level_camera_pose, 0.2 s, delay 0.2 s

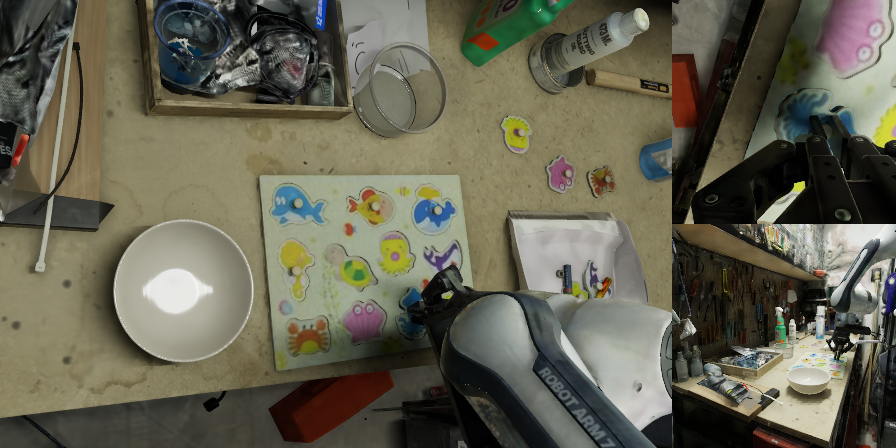R 496 690 29, -5 99 14, -46 -15 88, 11. Camera 715, 47 87 16, 88 -48 0
R624672257495599514454485588011

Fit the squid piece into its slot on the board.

R625672254495599514455485588000
